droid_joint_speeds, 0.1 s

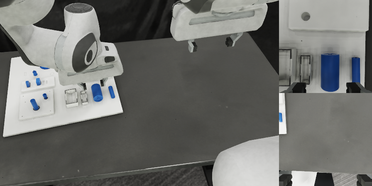R joints 0 -38 1 -158 0 120 45, 334 -242 320, 1 -2 -100, 2 -100 2, 78. L joints -19 24 -2 -132 4 156 14, 489 60 75, 1 1 -100, 11 -99 -1, 49. Camera -122 5 700, 66 -11 -75, -17 -99 0

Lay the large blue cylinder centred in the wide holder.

[0.00, 0.00, 0.00, 0.00, 0.00, 0.00, 0.00, 0.00, 0.00, 0.02, 0.00, 0.01, 0.00, 0.00, -0.01, 0.37]
